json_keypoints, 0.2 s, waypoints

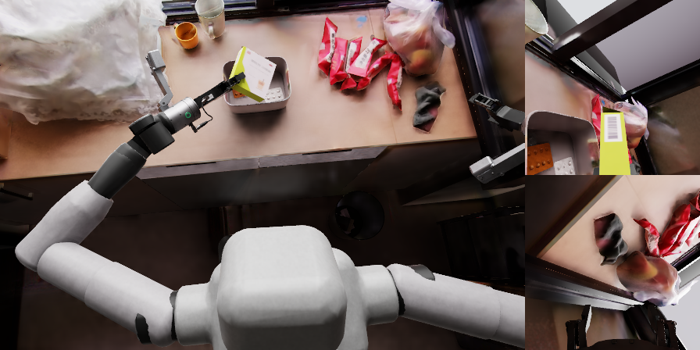R 369 -523 203, 63 -1 -77, 53 73 42, 70. L 534 53 158, 57 -79 -21, -24 -41 88, 34. Camera 75 34 906, 26 -3 -97, -10 -99 0
{"right": {"points": [293.2, -521.8, 296.2, 345.2, -556.0, 184.3, 392.8, -490.4, 222.2]}, "left": {"points": [465.5, 148.4, 183.3, 527.9, 42.5, 181.6, 540.7, 64.5, 133.9]}}

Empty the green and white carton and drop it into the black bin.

{"right": {"points": [293.1, -521.9, 296.1, 344.8, -556.5, 184.0, 393.0, -490.2, 222.2]}, "left": {"points": [476.0, 124.1, 179.9, 553.3, 28.8, 177.1, 556.2, 46.3, 129.2]}}
